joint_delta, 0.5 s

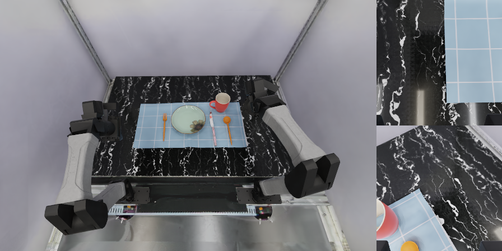R joints 14 82 75 -45 26 38, 355 -267 192, 64 -29 -71, -51 -86 -10, 27. L joints 10 62 63 -61 4 9, 220 339 173, 49 1 -87, 0 -100 -1, 30. Camera -116 9 853, 51 1 -86, 0 -100 -1

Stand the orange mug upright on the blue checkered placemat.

R286306377359208065501 L500500500500500500501
